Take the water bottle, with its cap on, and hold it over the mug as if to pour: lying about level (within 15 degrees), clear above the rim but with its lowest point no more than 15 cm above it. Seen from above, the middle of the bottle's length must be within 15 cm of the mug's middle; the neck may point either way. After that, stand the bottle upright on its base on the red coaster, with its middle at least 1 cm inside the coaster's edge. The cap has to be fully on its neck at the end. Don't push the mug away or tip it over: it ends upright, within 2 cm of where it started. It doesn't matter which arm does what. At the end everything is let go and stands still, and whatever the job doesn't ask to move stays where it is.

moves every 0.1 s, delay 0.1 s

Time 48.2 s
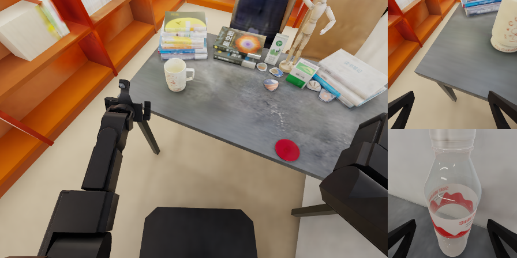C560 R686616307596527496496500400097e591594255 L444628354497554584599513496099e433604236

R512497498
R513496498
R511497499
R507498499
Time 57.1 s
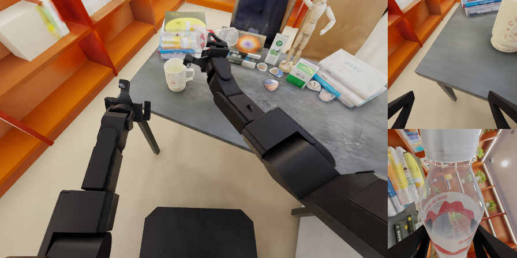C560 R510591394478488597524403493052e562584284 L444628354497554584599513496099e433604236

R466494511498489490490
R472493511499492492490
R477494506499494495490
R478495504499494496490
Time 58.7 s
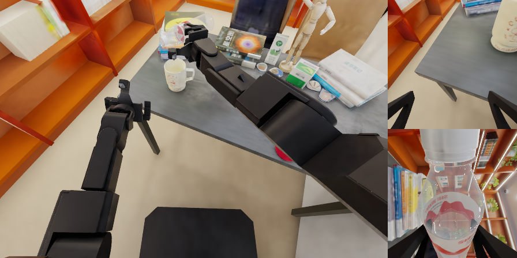C560 R494590402457504590504400506052e558570297 L444628354497554584599513496099e433604236

R492495499
R493495499
R496496500
hold
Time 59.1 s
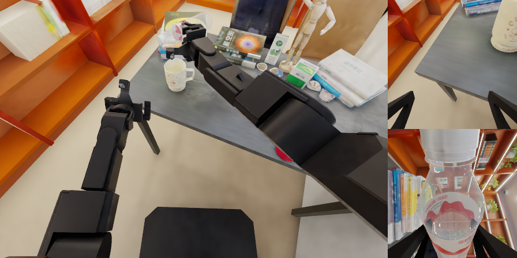C560 R492588401456503590504400505052e557569298 L444628354497554584599513496099e433604236

hold
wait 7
R514501495499501503490
R528501489497501506490
R540502484496502507490
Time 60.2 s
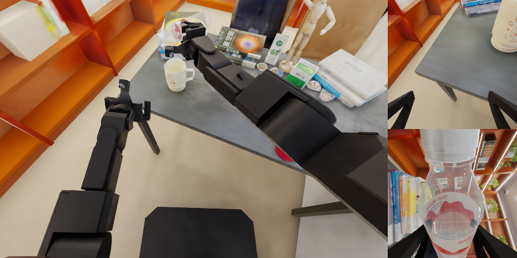C560 R493585400455501589508400505052e561571296 L444628354497554584599513496099e433604236

R546512482494503507490
R541509481495502508490
R525503487498501505490
R525501486498502505490
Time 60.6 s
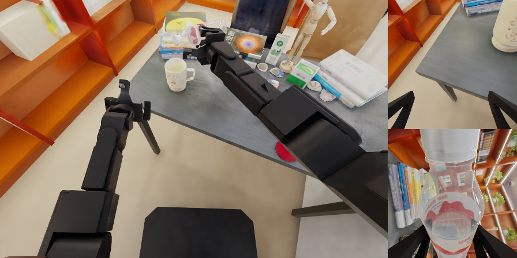C560 R508588395457503590516402511052e574577289 L444628354497554584599513496099e433604236

R531505483495502507490
R539508478495502508490
R532511485496503504490
R529507485497503505490
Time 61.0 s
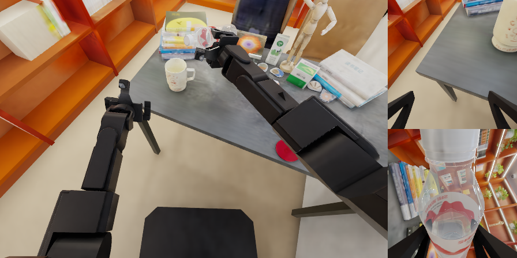C560 R518588389460505591524404516052e582581282 L445628354497554584599513496099e433604236

R528504481496502507490
R537505476495502508490
R532510484496503504490
R529508483497503504490
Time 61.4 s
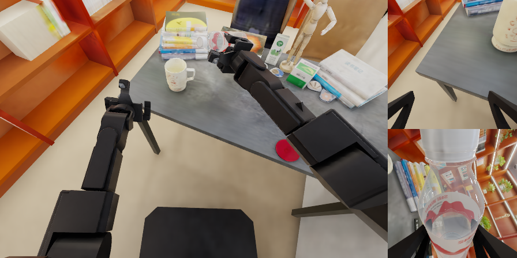C560 R527589383461506592533408520052e589584275 L445628354497554584599513496099e433604236

R528505479496502507490
R536506474495502508490
R531510482496502503490
R528507482496503504490
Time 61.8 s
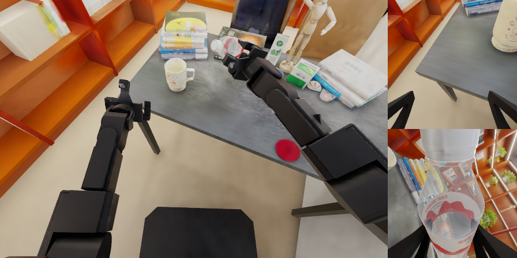C560 R536590376462507592541412524052e596586266 L444628354497554584599513496099e433604236

R528505478495503507490
R534506472495502508490
R529510480496502504490
R527508480496503504490
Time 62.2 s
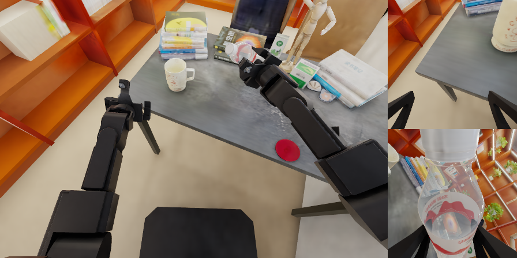C560 R544590370463508593550418527052e601587259 L444628354497554584599513496099e433604236

R527505476495502507490
R533507470495503507490
R528509479496503503490
R523507478495502505490
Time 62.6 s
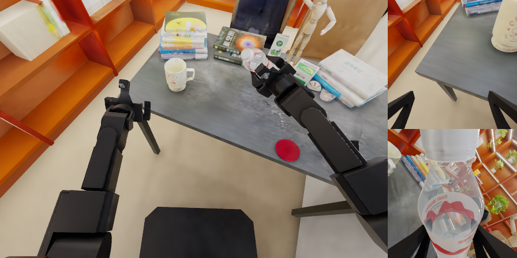C560 R553592361465510593559425530052e607587248 L445628354497554584599513496099e433604236

R526505475494502508490
R534507469494503508490
R526510477495503504490
R522508477496502505490
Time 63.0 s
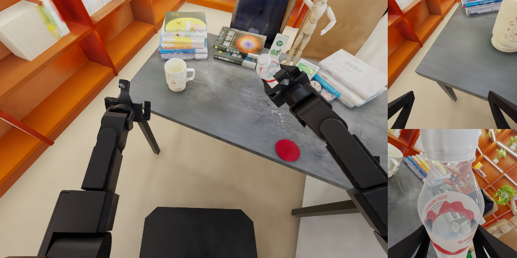C560 R560593354466512593568435533052e612587240 L444628354497554584599513496099e433604236

R523505473495502509490
R529509469493503508490
R530512467492504508490
R527508467492504510490
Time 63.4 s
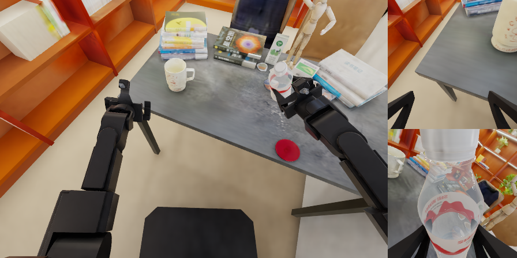C560 R568596343467515593579450536052e616585228 L444628354497554584599513496099e433604236

R522507471493502508490
R522509471493502508490
R524508470492504512490
R517508476494503506490
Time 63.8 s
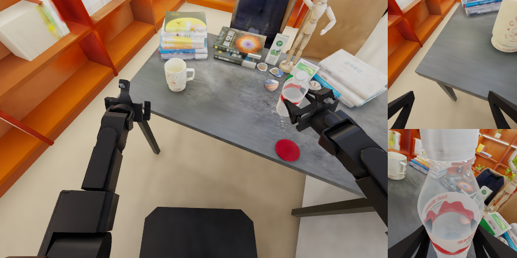C560 R576598333468518593588469536052e618582217 L444628354497554584599513496099e433604236

R514509476493502506490
R515507474492503512490
R518511470490504513490
R515516470488503513490
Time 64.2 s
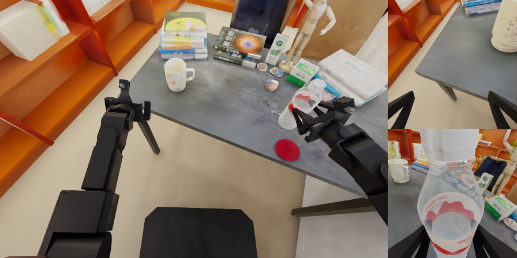C560 R580602325469523592593489534052e619580208 L444628354497554584599513496099e433604236

R511514473493502508490
R511514476497501502490
R508517477497500501490
R507513484
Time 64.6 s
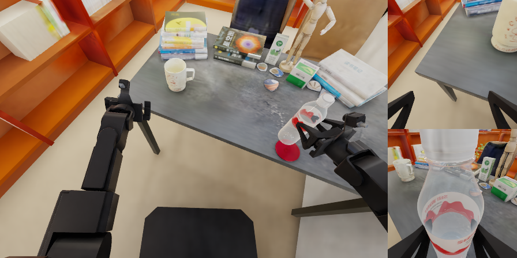C560 R581606317468525591594501533052e619578201 L444628354497554584599513496099e433604236

R508514488
R506514490
R505516490
R504516490
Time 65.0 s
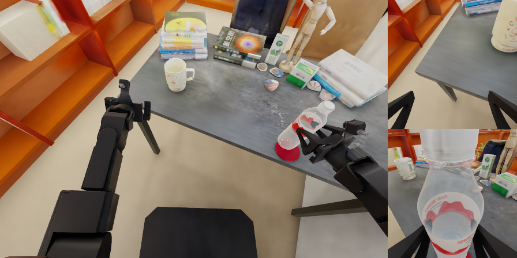C560 R583609315468524592595501533052e619578199 L444628354497554584599513496099e433604236

R501514490
R502514491
R501515491
R501516491
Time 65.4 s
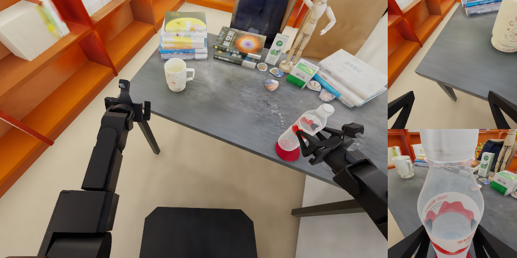C560 R583611315469524592595500532052e618578199 L444628354497554584599513496099e433604236

R499513491
R500510492
R500507493
R500507493
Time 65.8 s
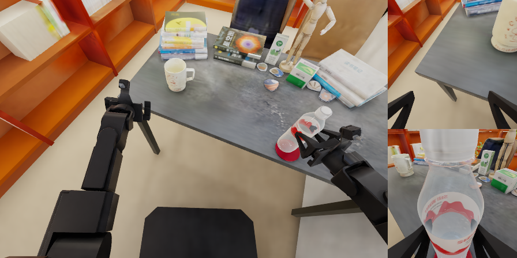C560 R583613314469524592595501532052e618578199 L444628354497554584599513496099e433604236

R500507493
R500507493
R500506493
R501504496
R500502499
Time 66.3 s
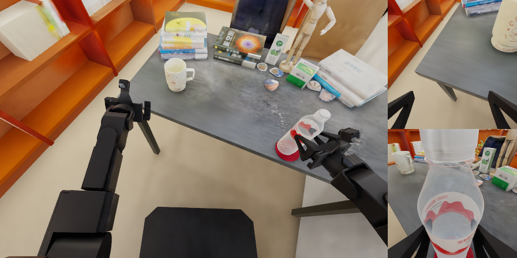C560 R583614313469526591595500532052e618578198 L444628354497554584599513496099e433604236

R500501499
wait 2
R501501499500500500540
R501501499500500500540
R501501498500500500540
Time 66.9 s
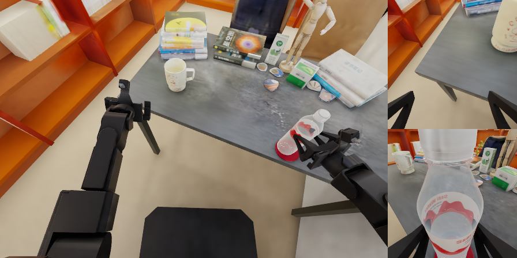C560 R583615312468526591594500533075e618578197 L444628354497554584599513496099e433604236

R502500499500501500524
R506497488500500500511
R509493477500500500506
R515484466
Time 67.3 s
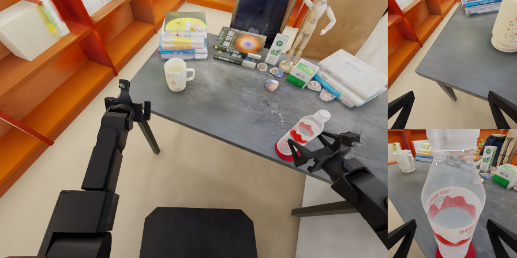C560 R584615309468527591594501533096e618576195 L444628354497554584599513496099e433604236

R517472465
R514461469
R511454474
R504465488503499500500
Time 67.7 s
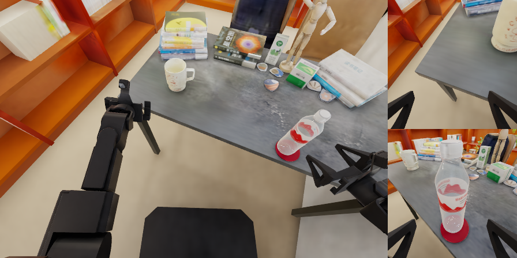C560 R589605293469528591595502532096e622563182 L444628354497554584599513496099e433604236

R501482499
R501493505
R501495504
R501495504
R501495505
R500496504
R500496504
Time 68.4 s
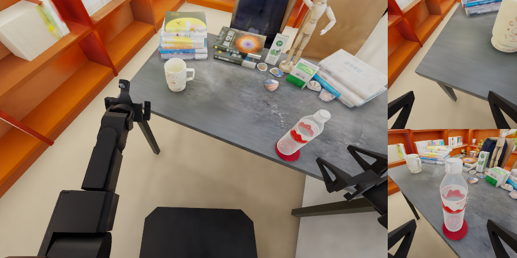C560 R589602291468528591594501533096e623558179 L444628354497554584599513496099e433604236

R500496504
R500497503
R500498502
hold
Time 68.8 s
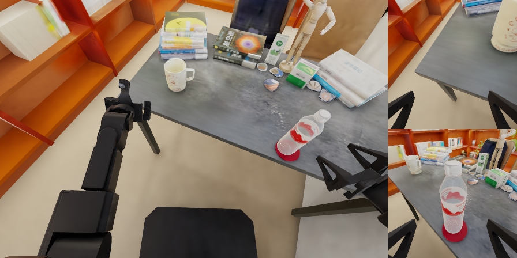C560 R589601292468527591594501533096e623559179 L444628354497554584599513496099e433604236

hold
hold
hold
hold
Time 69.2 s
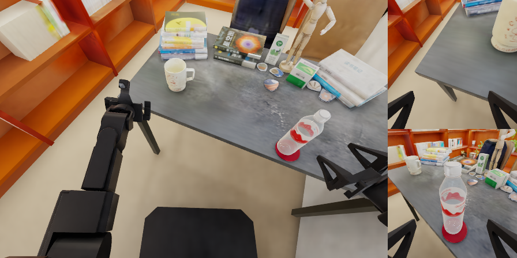C560 R590601292468527591594500533096e623559179 L444628354497554584599513496099e433604236

hold
hold
hold
hold
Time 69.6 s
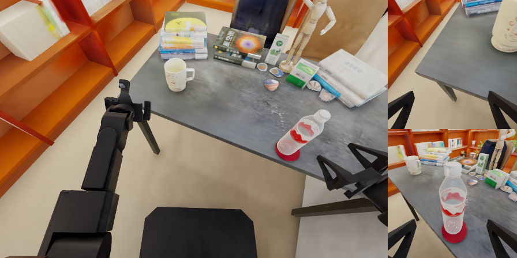C560 R590601292468527591594500533096e623559179 L444628354497554584599513496099e433604236

hold
hold
hold
hold
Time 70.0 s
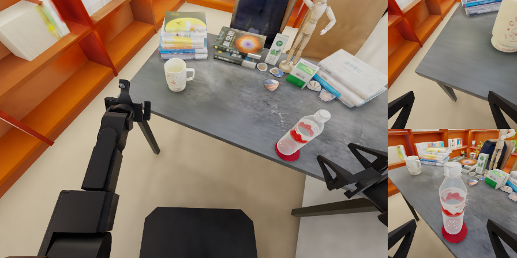C560 R590601292468527591594500533096e623559179 L444628354497554584599513496099e433604236

done
